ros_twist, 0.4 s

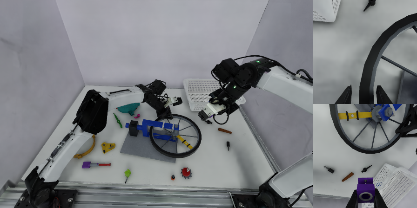R 281 -231 232, 28 15 -95, 76 57 31, 21. L 414 -71 68, 11 -64 -76, -99 -15 -1, 28. Camera -174 11 666, 75 0 -66, 2 -100 2

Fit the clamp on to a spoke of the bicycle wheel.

right_twist: {linear: {x: -0.006, y: 0.048, z: -0.105}, angular: {x: -0.12, y: 0.20, z: 0.04}}
right_gripper: {position: 0.000}
left_twist: {linear: {x: -0.001, y: -0.001, z: 0.000}, angular: {x: -0.01, y: 0.01, z: 0.00}}
left_gripper: {position: 0.013}
